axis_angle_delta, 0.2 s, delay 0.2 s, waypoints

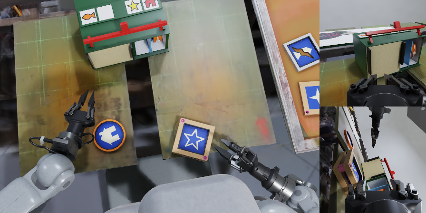R 211 -210 94, 71 70 3, 18 -22 96, 61. L 444 170 129, 86 -35 -37, -38 -93 0, 19. Camera 112 5 1153, 24 -4 -97, -18 -98 0

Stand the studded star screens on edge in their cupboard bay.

right position: -4.6 0.4 -5.8; rotation: -0.61 -0.58 0.54 16.8; gripper: 6.3
left position: 0.0 0.0 0.0; rotation: -0.62 0.69 0.38 0.5; gripper: 1.9
